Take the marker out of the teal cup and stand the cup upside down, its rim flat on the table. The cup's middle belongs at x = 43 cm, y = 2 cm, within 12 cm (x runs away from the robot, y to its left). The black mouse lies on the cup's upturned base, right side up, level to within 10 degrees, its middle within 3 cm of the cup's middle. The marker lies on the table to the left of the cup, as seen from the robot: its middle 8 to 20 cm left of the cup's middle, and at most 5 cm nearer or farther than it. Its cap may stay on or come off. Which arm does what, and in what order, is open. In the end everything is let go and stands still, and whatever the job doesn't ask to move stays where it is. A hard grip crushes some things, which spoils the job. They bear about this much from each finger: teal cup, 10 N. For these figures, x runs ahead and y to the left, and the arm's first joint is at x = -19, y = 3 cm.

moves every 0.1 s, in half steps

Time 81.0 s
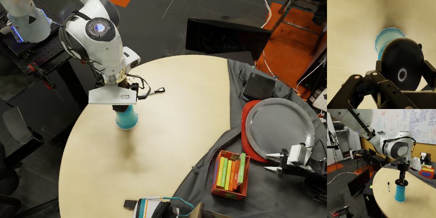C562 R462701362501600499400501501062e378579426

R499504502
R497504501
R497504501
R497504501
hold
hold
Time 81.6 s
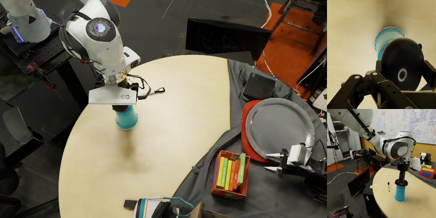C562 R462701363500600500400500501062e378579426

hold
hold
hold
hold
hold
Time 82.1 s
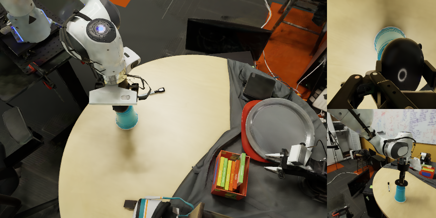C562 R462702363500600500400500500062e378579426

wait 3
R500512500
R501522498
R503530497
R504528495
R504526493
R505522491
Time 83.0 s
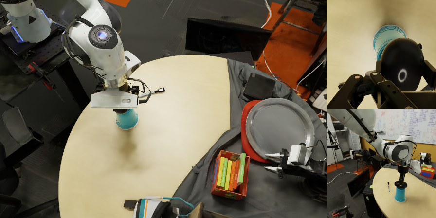C562 R461705363499600502400499501062e379581424

R505522491
R506522489
R506520489494498500490
R506516489494498500490
R506510489494498500490
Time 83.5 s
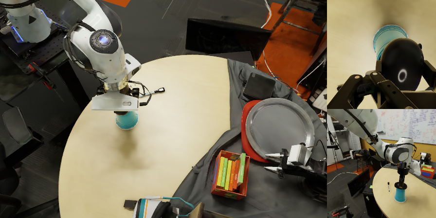C562 R461709363499600503400499501062e380582423

R506506489492498499490
R504504489492498499490
R504502489492498499490
R503502491492498499490
R503504492
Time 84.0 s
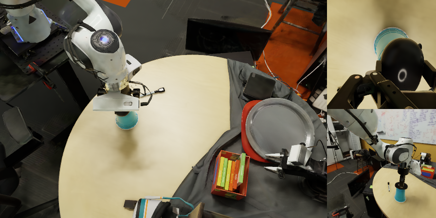C562 R462709362500600501400500499062e380583423

R501504498
hold
R497502503
R495500503
R495500503
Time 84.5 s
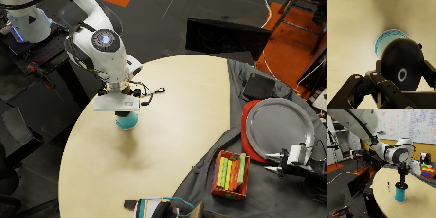C562 R463710362500600500400500500062e381583423

R495498503
R497498503
R497496501
R497496501
R497496501
R497496501
R497496501
R497496501
R497496501
R497496501
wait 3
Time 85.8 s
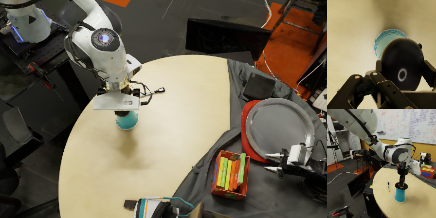C562 R462709362500600500400500500062e381583423

hold
hold
R500502500502502501522
R500502500502502501522
R500502500502500501522
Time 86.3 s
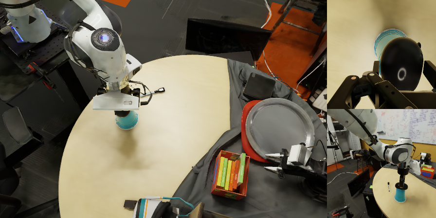C562 R462709362500600500400500500073e381582423

R500502500502500501516
R500502500502500501506
hold
hold
hold
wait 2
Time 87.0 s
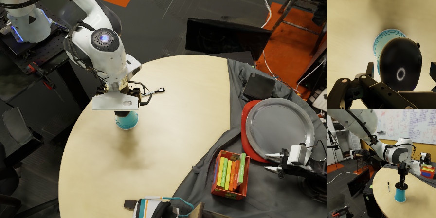C562 R462709362499600500400499500084e380582423

hold
hold
R504488499
R504476499
R504442499
R502412501
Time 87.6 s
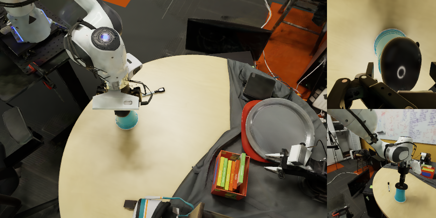C562 R462706362499600500400499501084e380582424

R499398502
R497396503
R494418504
R494440506
R494468504
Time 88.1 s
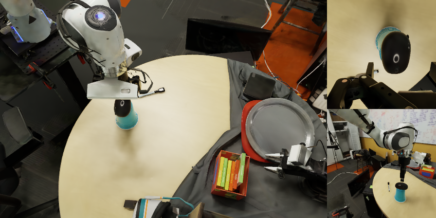C562 R463691362499600500400499501084e377577429

R494486504
R497494503
R497498503
R497498503
R497496503
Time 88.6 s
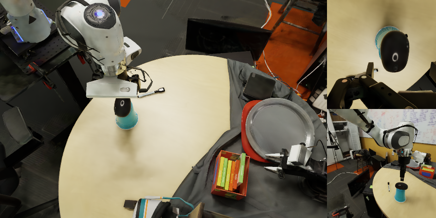C562 R462690362499600500400499501084e377576430

R497496503
R497498501
R497498501
R497498501
R497498503
hold
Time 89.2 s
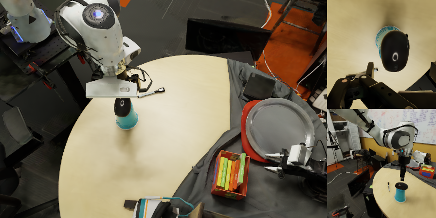C562 R462689362499600500400499500084e377576430

hold
hold
hold
hold
hold
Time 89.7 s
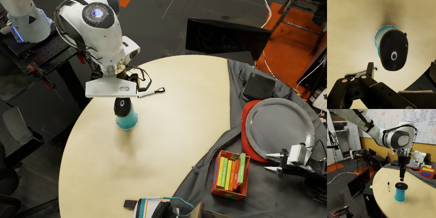C562 R462689362499600500400499500084e376576430

hold
hold
hold
hold
hold
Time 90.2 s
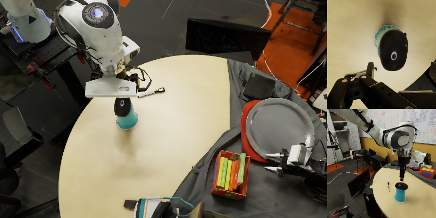C562 R462689362499600501400499500084e376576430

hold
hold
hold
hold
hold
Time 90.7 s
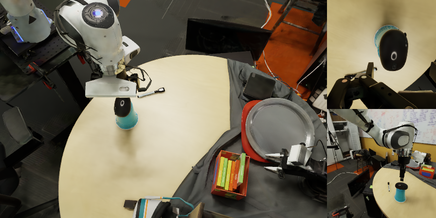C562 R462689362499600501400499500084e376576430

done
